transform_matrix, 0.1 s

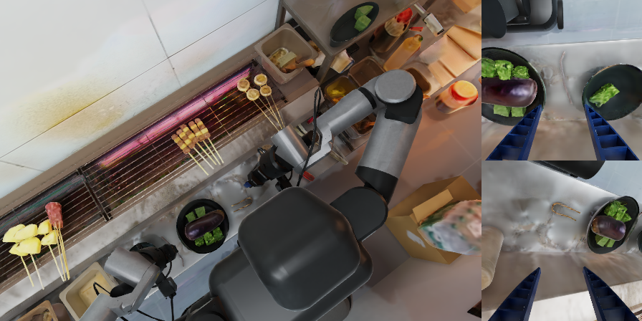R 241 -89 193, 9 36 -93, -27 91 32, 59. L 189 308 144, -2 0 -100, 3 100 0, 59. Camera 140 24 1123, 18 -13 -98, -57 -82 0
right matrix: -0.958 -0.274 0.087 0.241 -0.226 0.906 0.358 -0.089 -0.177 0.323 -0.930 0.193; gripper: 0.059
left matrix: -0.999 0.030 -0.016 0.189 0.030 1.000 -0.003 0.308 0.016 -0.003 -1.000 0.144; gripper: 0.059

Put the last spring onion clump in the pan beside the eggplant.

right matrix: -0.958 -0.273 0.089 0.241 -0.225 0.906 0.357 -0.089 -0.178 0.322 -0.930 0.193; gripper: 0.060
left matrix: -1.000 -0.008 0.001 0.190 -0.008 1.000 0.000 0.320 -0.001 0.000 -1.000 0.152; gripper: 0.060
